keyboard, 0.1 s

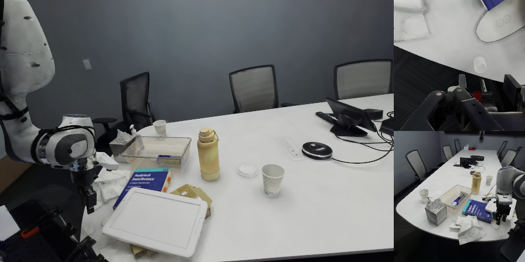R -462 524 495, -18 97 -17, 72 1 -69, 52. Camera 628, -5 46 89, 99 11 0

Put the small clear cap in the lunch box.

> a1 f2 s2
